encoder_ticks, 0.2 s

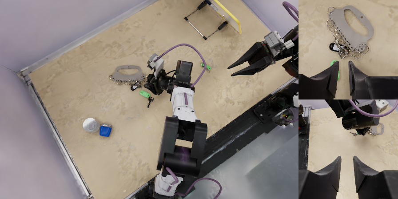R joints 1 50 20 24 -75 -5, 211 -138 208, 26 96 -5, 97 -26 -2, 24. L joints -45 115 68 -15 -59 -44, 383 115 50, 76 45 -47, 39 -90 -22, 19. Camera 159 252 809, 20 -14 -97, -55 -83 0
2056,2613,2279,2320,1198,1996,24,1541,3357,2826,1873,1375,1547,19

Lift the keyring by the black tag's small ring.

2056,2613,2279,2320,1198,1996,24,1551,3376,2831,1895,1379,1575,7
